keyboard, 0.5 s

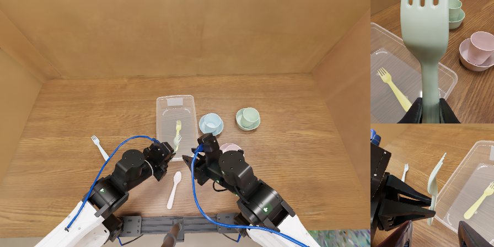R 10 537 145, -69 48 55, 72 31 62, 40. L -56 603 168, 65 50 58, 67 0 -74, 15. Camera 814, -1 90 43, 100 1 0

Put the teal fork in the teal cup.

R> a9 f5 w7 x1 L> s1 x15
